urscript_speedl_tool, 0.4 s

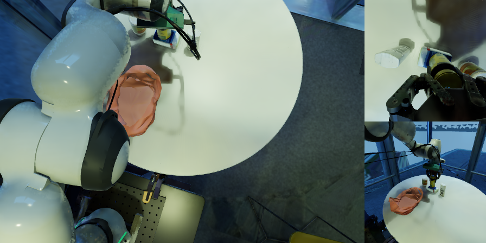R -66 808 453, 0 100 -1, -100 0 5, 50. Camera 921, 0 99 14, 100 0 0

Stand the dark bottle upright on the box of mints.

speedl(in_tool([0.001, 0.001, 0.024, 0.00, 0.00, 0.00]), a=5)
rq_move(162)
